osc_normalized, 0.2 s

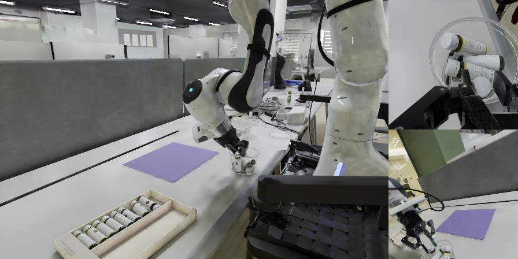R 322 -41 82, -16 -68 -71, -97 23 0, 32. Camera 20 758 417, 50 -82 -28, -85 -52 0

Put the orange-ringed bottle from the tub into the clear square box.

[0.001, -0.002, 0.000, 0.000, 0.000, 0.000, 1.00]
